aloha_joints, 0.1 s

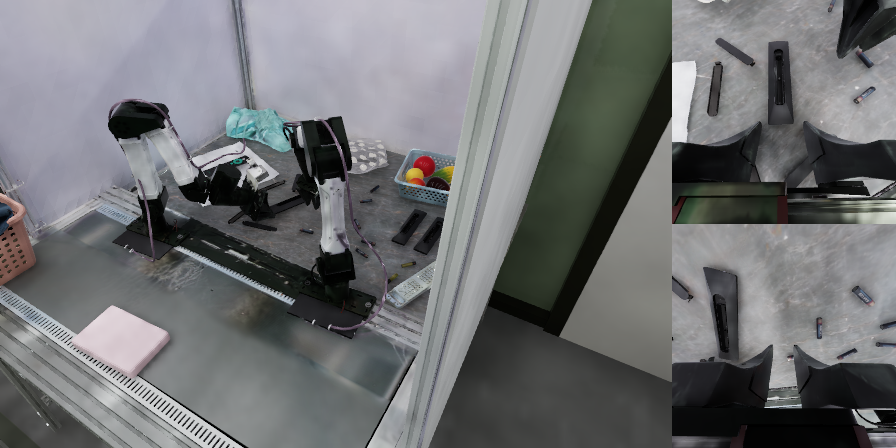R joints 41 102 73 -50 15 55, 272 -93 65, 30 -8 -95, -27 -96 -1, 31. L joints -61 89 16 44 -27 -12, 225 54 27, 78 -46 -42, -52 -86 -2, 70. Camera -712 -644 902, 70 33 -64, 43 -90 0
[-1.060, 1.559, 0.282, 0.777, -0.469, -0.210, 0.78, 0.721, 1.780, 1.275, -0.874, 0.255, 0.959, 0.34]

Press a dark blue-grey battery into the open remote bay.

[-1.048, 1.650, 0.286, 0.918, -0.476, -0.207, 0.79, 0.672, 1.639, 1.097, -0.752, 0.240, 0.776, 0.35]
